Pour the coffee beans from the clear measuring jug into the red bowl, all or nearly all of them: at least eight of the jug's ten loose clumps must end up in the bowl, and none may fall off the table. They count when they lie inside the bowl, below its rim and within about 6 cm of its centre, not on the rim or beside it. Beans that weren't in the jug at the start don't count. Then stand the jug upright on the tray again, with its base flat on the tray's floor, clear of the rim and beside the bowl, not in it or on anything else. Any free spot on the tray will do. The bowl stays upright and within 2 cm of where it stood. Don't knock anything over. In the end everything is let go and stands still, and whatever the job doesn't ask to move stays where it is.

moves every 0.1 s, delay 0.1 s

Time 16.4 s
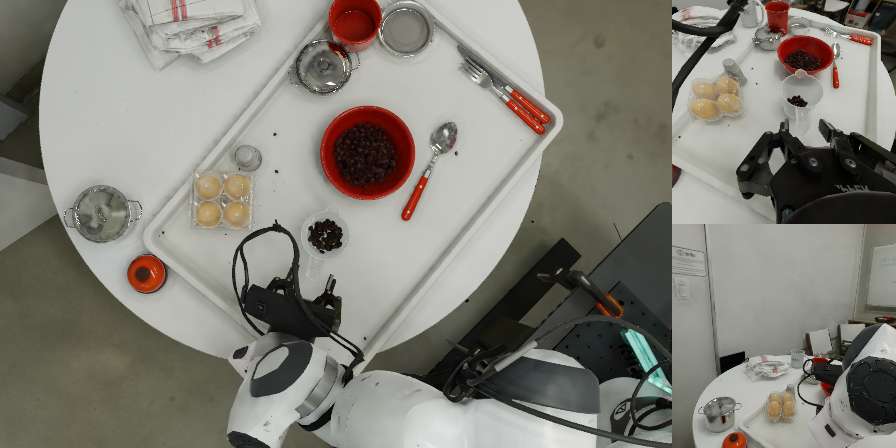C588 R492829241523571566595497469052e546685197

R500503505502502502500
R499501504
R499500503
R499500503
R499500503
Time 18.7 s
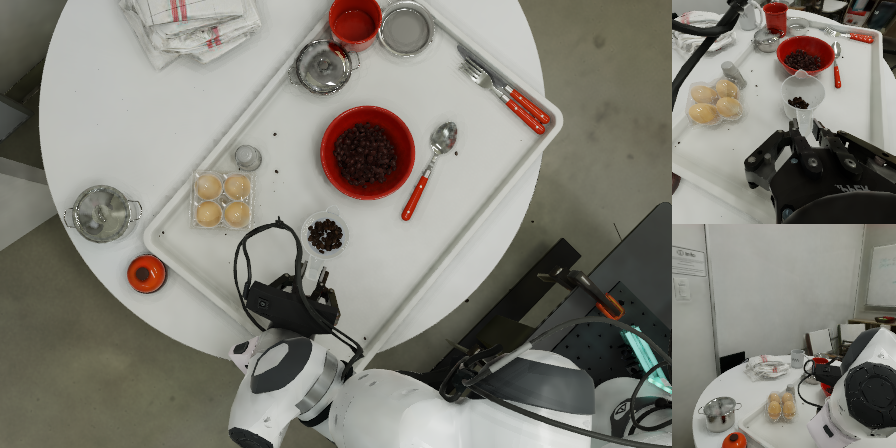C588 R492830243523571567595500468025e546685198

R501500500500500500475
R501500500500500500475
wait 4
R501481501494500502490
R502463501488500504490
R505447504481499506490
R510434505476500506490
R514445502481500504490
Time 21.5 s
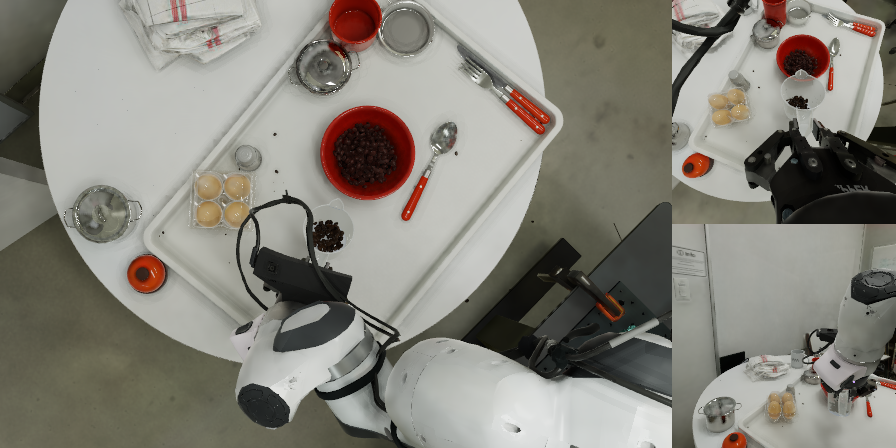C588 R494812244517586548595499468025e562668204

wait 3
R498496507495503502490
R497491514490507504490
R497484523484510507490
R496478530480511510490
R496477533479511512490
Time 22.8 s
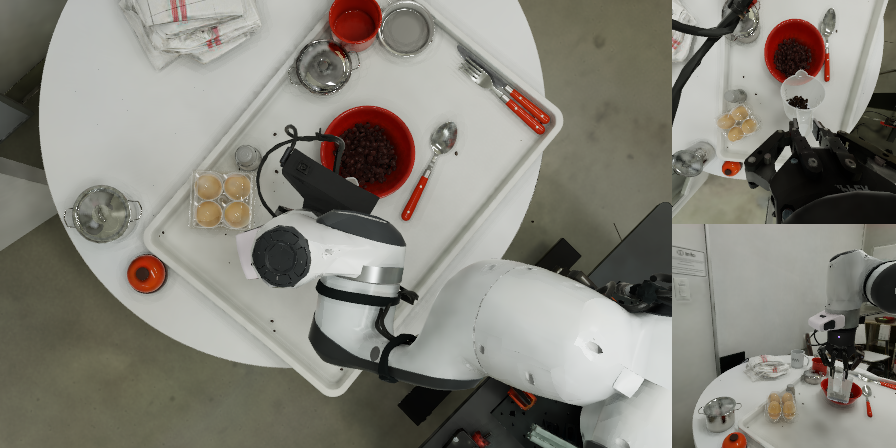C588 R496803259508599506584497446025e575665217

R501489529481508517490
R502490529481508518490
R502493528481507518490
R503496528481506519490
R504501528480505519490
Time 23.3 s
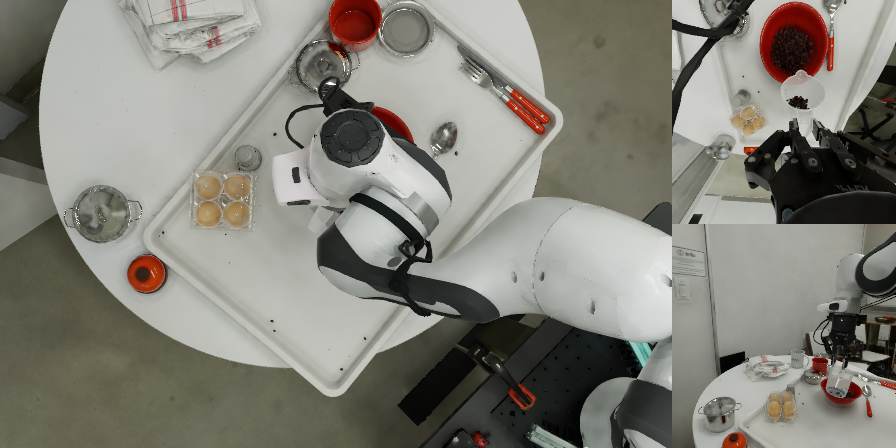C588 R499798268487597481578498438025e586665227

R505503527479504519490
R505505526479503519490
R505506525479503519490
R504507524479502519490
R503508523480501519490
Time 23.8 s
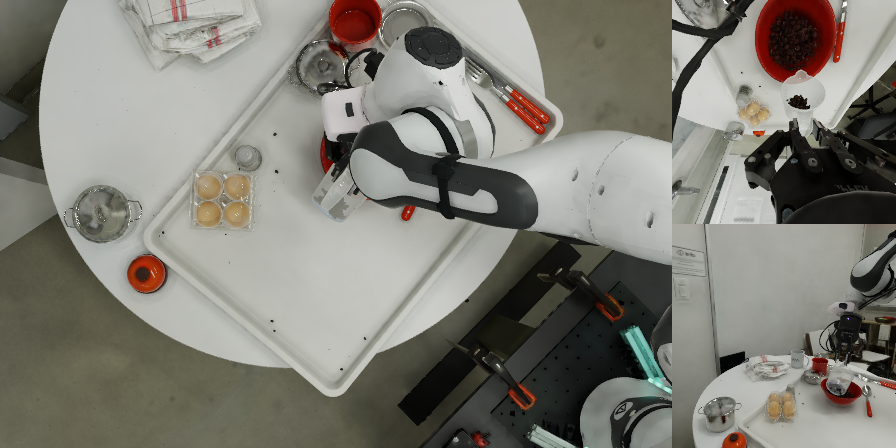C588 R505799275469587461576498435025e595671238

R502508522481501519490
R501507521482501518490
R501507520484501516490
R501506520485501515490
R501505520486502514490
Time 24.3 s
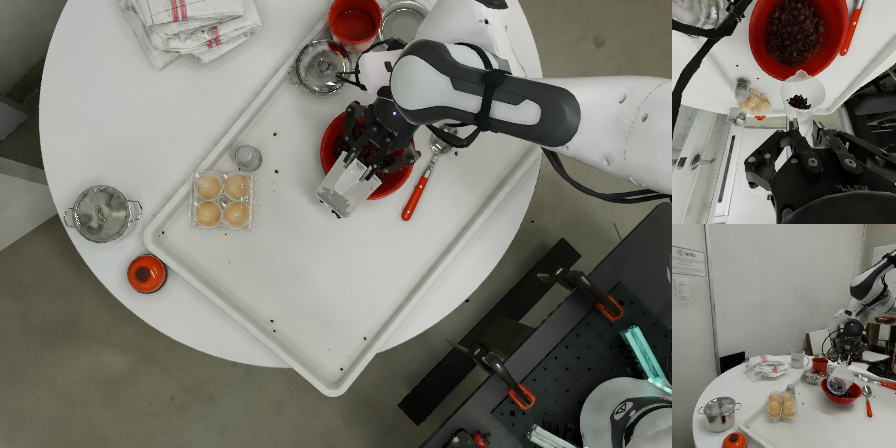C588 R509802280453567442577498436025e604684250

R501504519486502514490
R500503516490502511490
R500503516491502510490
R501502514492501509490
R501501514492501509490
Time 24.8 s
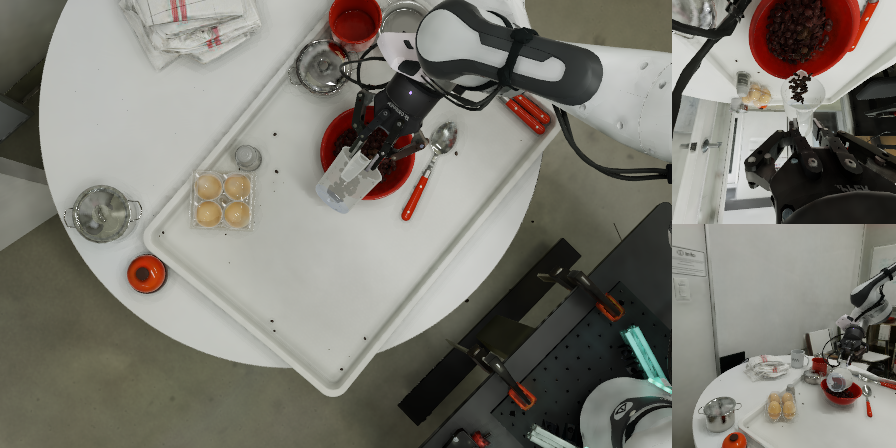C588 R510803284446553435576498436025e609694256

R503502514491501509490
R504503515491502509490
R505504515491502510490
R503504513493502508490
R501504511495502506490
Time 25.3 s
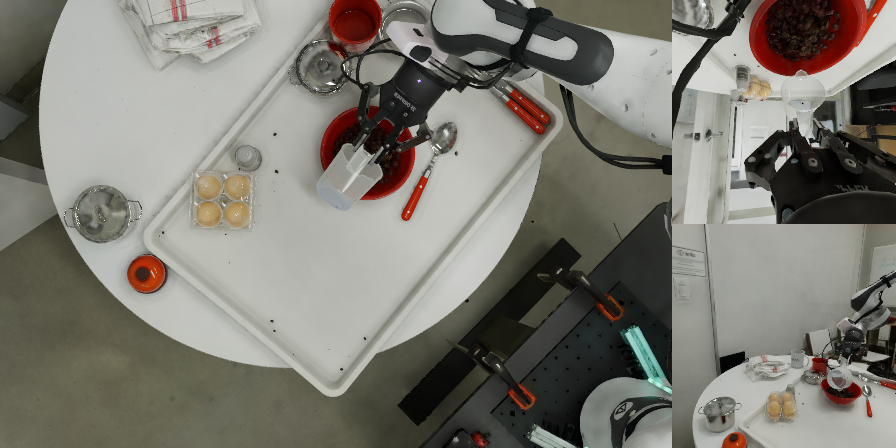C588 R512803286442542430577499436025e611701259

R500503509497502503490
R499501507498501502490
R500500506
R501501505
R501503505
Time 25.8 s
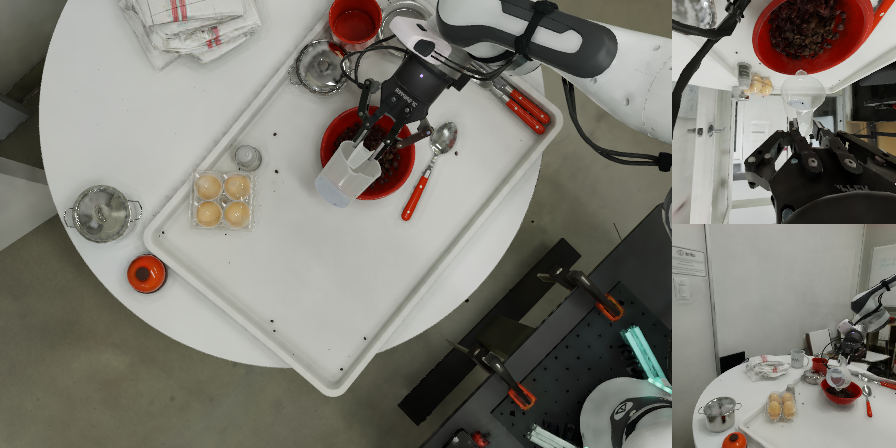C588 R512803288441539430577500436025e612705260

R502503503
R502502501
hold
hold
hold
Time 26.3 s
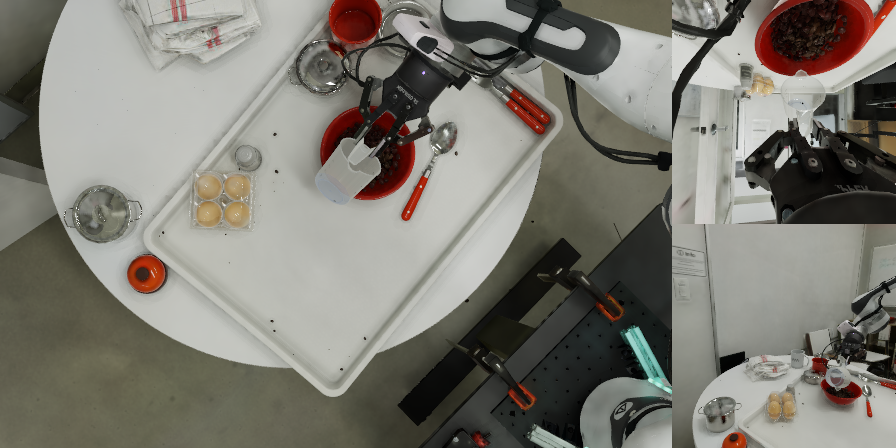C588 R512803289439538430576500435024e612707261

hold
hold
hold
R502501499
R498498495506499495490
R494495491510497491490
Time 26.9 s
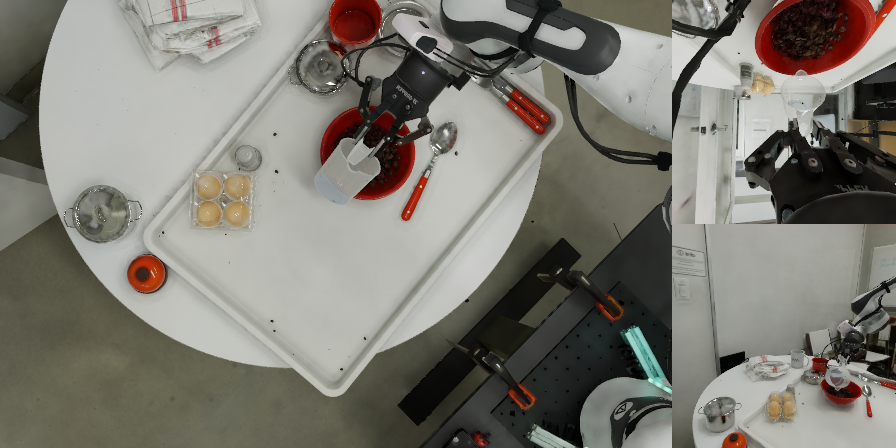C588 R512803288440538430576500435024e612705260

R489492485516496486490
R486490478521495483490
R486490472524495481490
R489490469525495480490
R493493468526495480490
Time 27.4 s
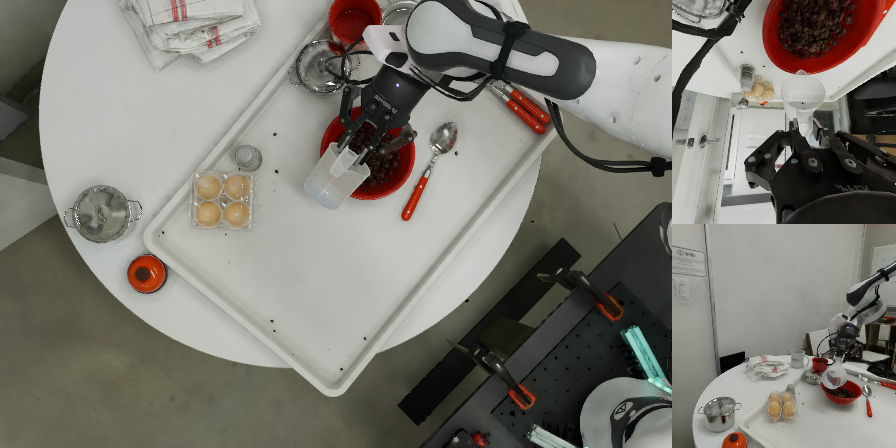C588 R504800283451559436580500439024e605694255

R496495468526495481490
R499497469526495482490
R501498470526496482490
R502500471527496483490
R501500472527496483490
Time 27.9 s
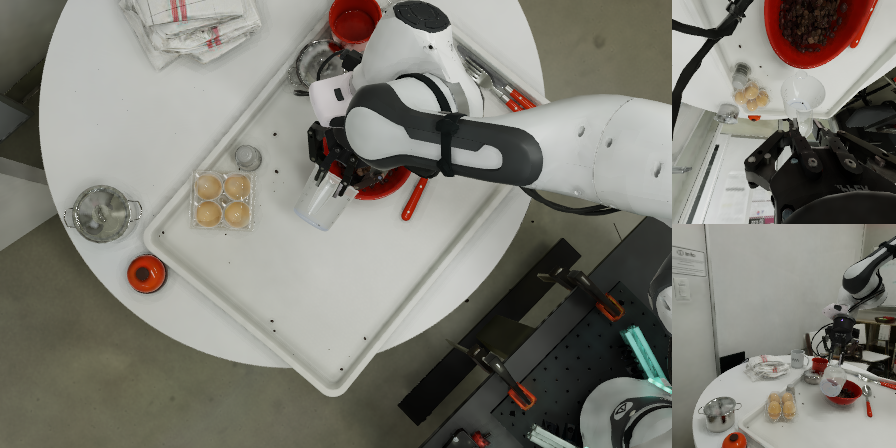C588 R497799271471583452584499446024e595677243

R501501473528496484490
R501501474528497485490
R501503475528497486490
R501504476527496487490
R500506478527496489490
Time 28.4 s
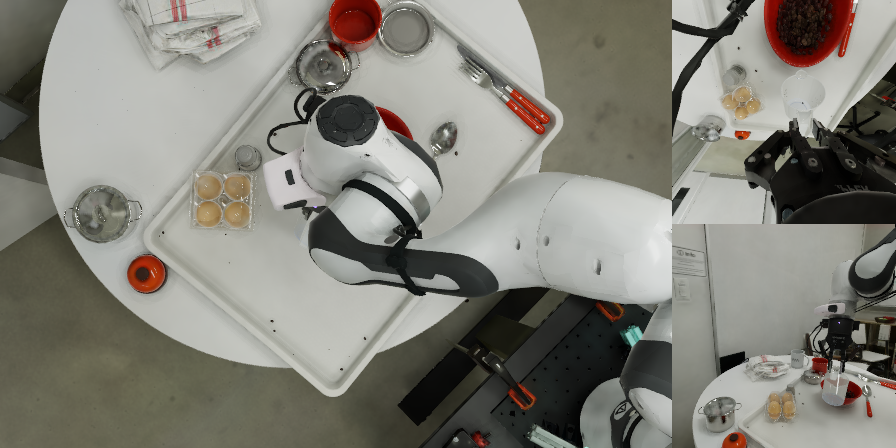C588 R494801259492597478587496452024e583668229

R499507479527496490490
R498509480527496491490
R498509480526496491490
R498511481526496492490
R498513482525495493490
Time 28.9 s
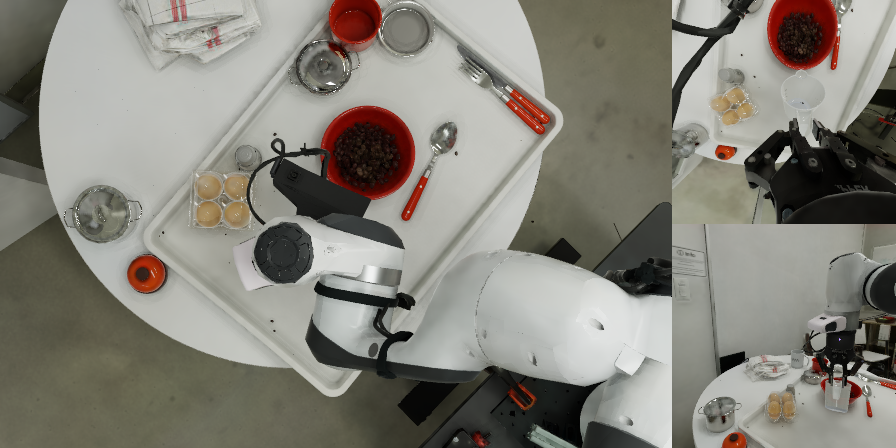C588 R492807250509599511590497457024e572667216

R499516484525495492490
R500520486524495492490
R500525489524496492490
R498528492524496492490
R497531496524496492490
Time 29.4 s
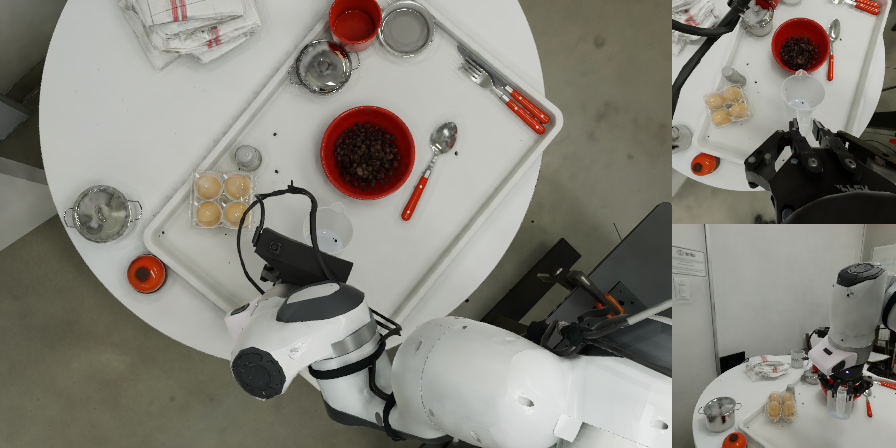C588 R493814243518589542593498463024e561670206

R496531499523496493490
R495525501518496495490
R494523503513497497490
R494519505509498498490
R495516507506499499490
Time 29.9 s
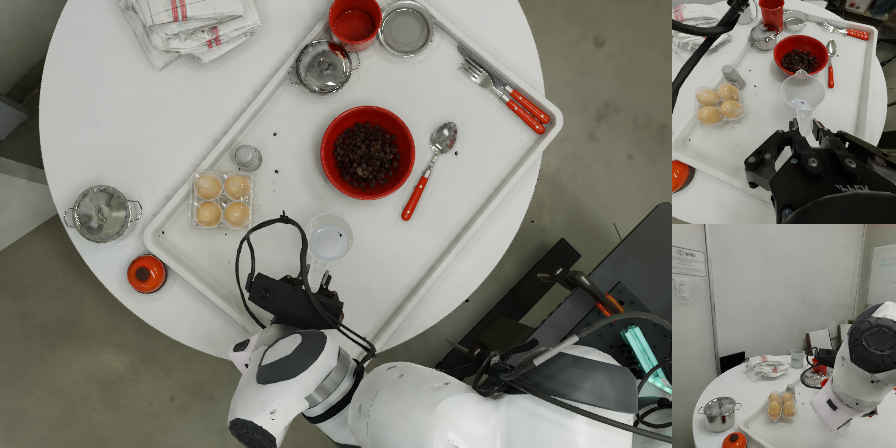C588 R493823241522576561594499467024e551679199

R496514506505499499490
R496512504504499499490
R497512503504499499490
R497511501504499500490
R497512501504499500490
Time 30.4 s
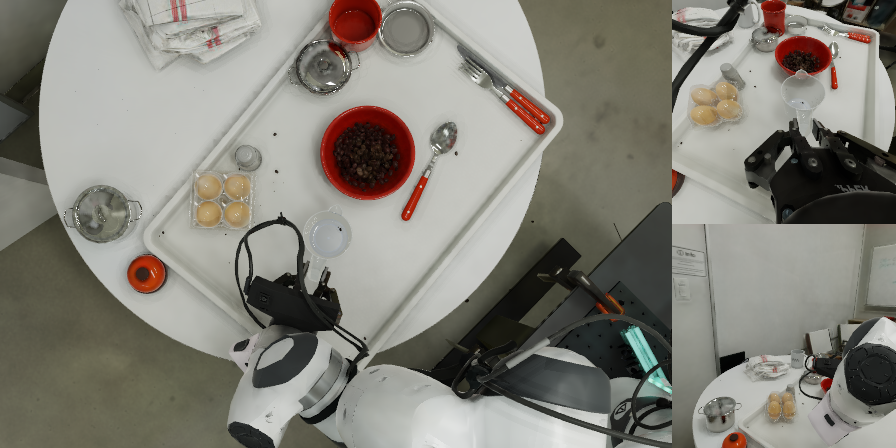C588 R493827243523573564594499467024e548683198

R497509501503499500490
R497506501
R497503501
R497502502
R498502502
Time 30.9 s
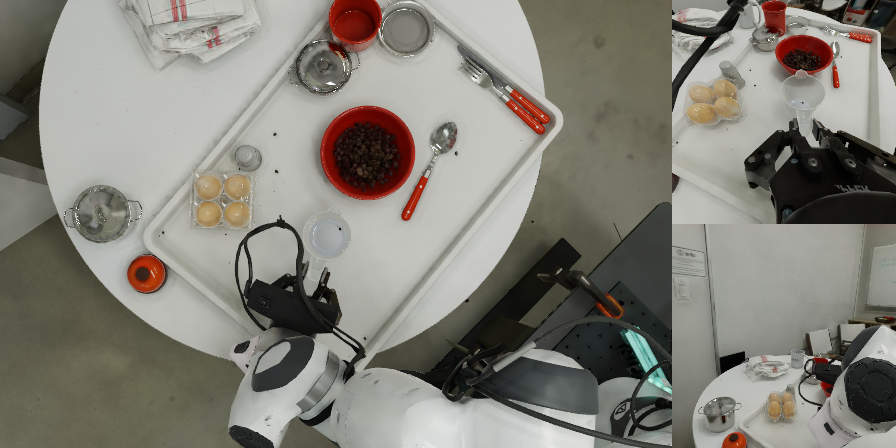C588 R493830242523572566595499468024e546685197

R499502501
R499502500
R499501499
hold
R499501499500500500528
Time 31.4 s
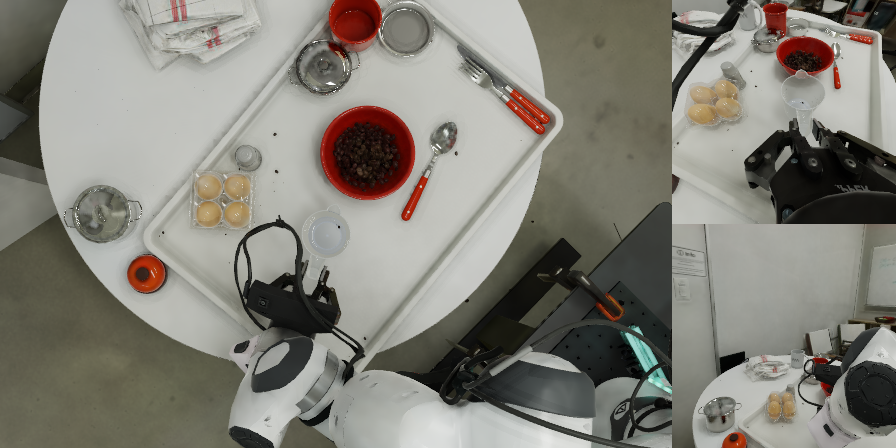C588 R492830243523571567595499468024e546686196

R500500499500500500528
R500500499500500500528
R500498498500500500520
R498487492500500500510
R496476487
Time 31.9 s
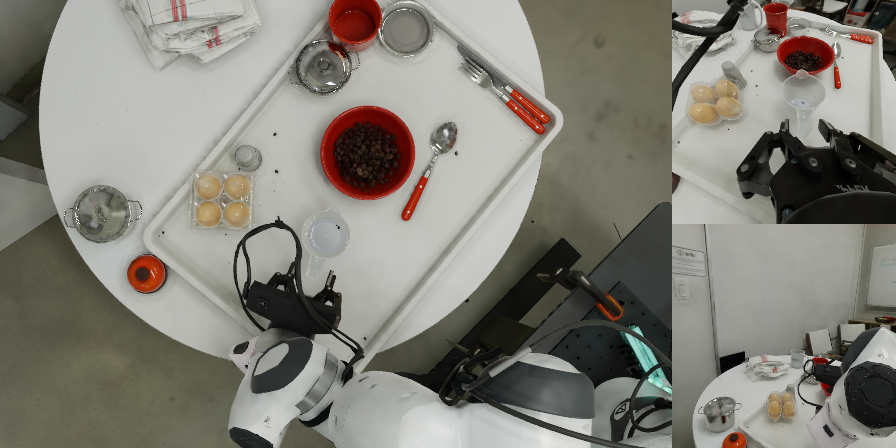C588 R492830243523571567595500468053e546685196

R495454482
R497433478
R502442480
R509457485497501498500
R516477490497501497500
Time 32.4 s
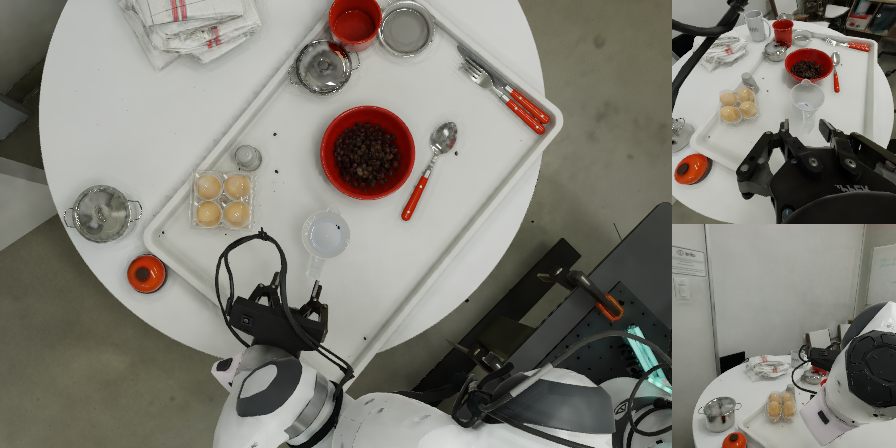C588 R485815238519570569595504469053e549679193

R519490493497502496500
R519496494497502496500
R516496494497502496500
R512494495497501497500
R507493497
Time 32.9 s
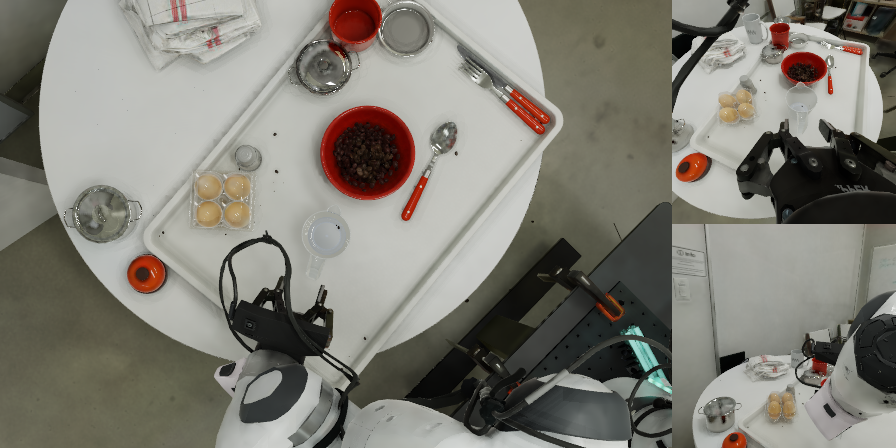C588 R489814237522570568595501468053e551676193

R503494498
R501497499
hold
R500502500
R499503500
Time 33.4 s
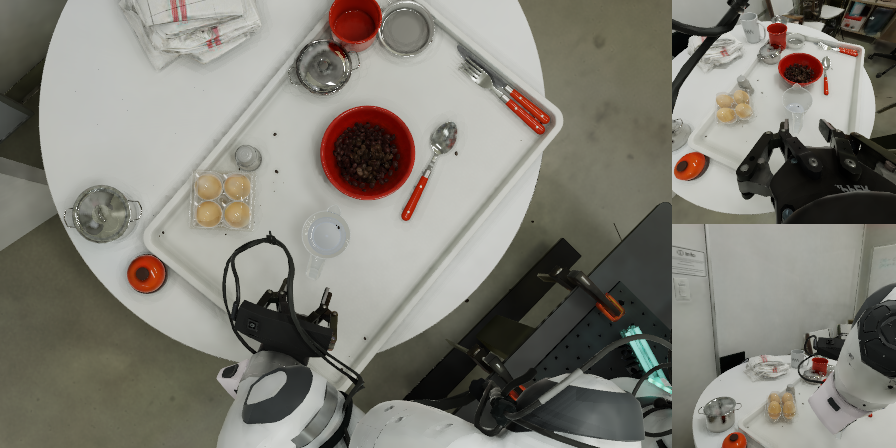C588 R491812236523571567595499468053e553674193

R499502500
R498502501
R498502501
R498502501
R498502501
R498502500
R498502500
R498502500
R498502500
R498502500
R498502500
R498502501
R497501501
R498501501
R498500501
hold
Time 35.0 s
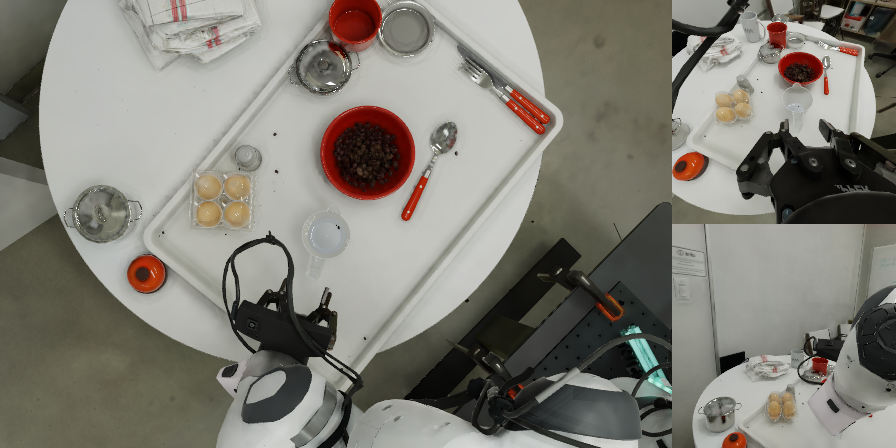C588 R490813236523571566595499468053e553675193

done
